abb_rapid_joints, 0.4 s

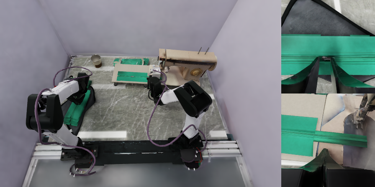R joints 29 106 41 43 29 11, 427 -154 80, 95 -3 -30, -4 -100 0, 0. L joints -7 99 61 -51 -41 -80, 305 349 66, 13 64 -76, 96 -26 -6, 24. Camera -134 -8 861, 51 -7 -86, -9 -100 2
T_ROB_R: MoveAbsJ [28.8,106.1,41.0,43.3,29.3,10.6], vmax, fine, tool0;
T_ROB_R: g_MoveTo 0.0;
T_ROB_L: MoveAbsJ [-7.0,98.5,61.4,-50.8,-40.9,-79.7], vmax, fine, tool0;
T_ROB_L: g_MoveTo 23.8;

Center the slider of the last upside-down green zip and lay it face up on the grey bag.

T_ROB_R: MoveAbsJ [27.7,109.8,44.3,44.1,28.8,9.9], vmax, fine, tool0;
T_ROB_L: MoveAbsJ [-6.5,94.7,64.2,-56.7,-40.0,-78.5], vmax, fine, tool0;
T_ROB_L: g_MoveTo 23.9;
